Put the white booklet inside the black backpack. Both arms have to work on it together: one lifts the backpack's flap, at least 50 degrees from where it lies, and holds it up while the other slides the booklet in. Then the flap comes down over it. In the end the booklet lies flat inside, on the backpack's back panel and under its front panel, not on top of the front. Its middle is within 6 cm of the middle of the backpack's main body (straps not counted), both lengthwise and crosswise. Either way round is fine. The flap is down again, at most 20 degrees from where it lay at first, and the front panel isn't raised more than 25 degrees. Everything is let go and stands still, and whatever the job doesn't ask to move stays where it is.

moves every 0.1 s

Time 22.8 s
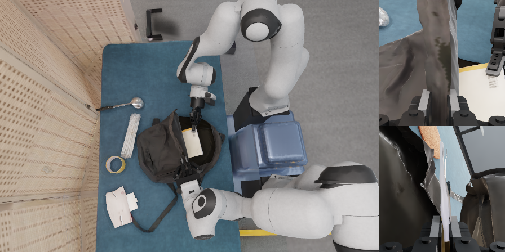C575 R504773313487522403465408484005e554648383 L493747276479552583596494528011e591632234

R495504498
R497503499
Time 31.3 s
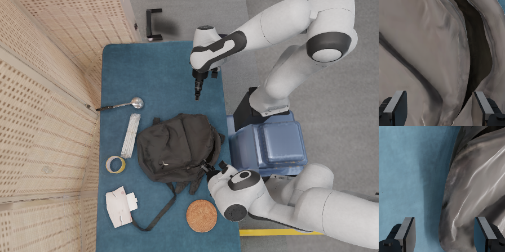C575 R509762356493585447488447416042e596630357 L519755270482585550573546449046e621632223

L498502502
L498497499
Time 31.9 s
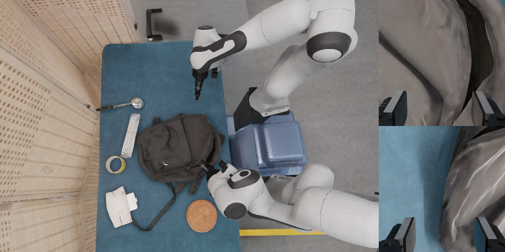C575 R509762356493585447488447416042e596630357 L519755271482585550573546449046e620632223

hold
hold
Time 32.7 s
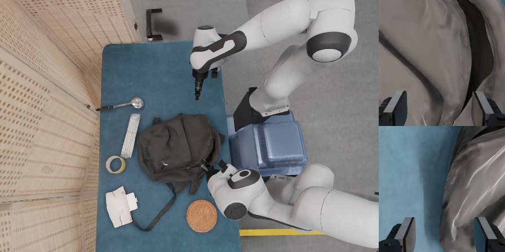C575 R509762356493585447488447416042e596630357 L519755270482585550573546449046e620632223

hold
hold
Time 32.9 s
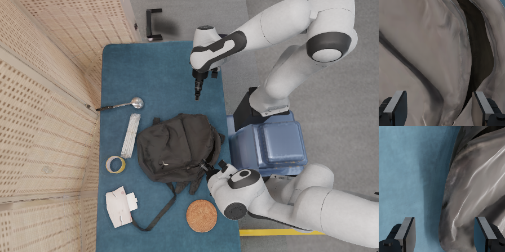C575 R509762356493585447488447416042e596630357 L519755270482585550573546449046e620632223

done
